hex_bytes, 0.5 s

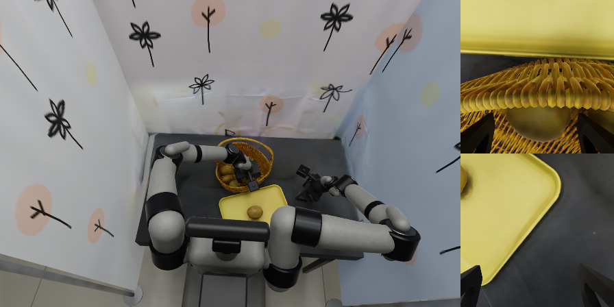R 327 1074 448, -46 88 12, 55 18 81, 75. L 111 1148 541, 16 99 -6, -95 14 -29, 63. Camera 1197, 2 86 51, 100 -2 0

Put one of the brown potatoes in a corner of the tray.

8008008008008008002BE7F38068547FF8008006BD
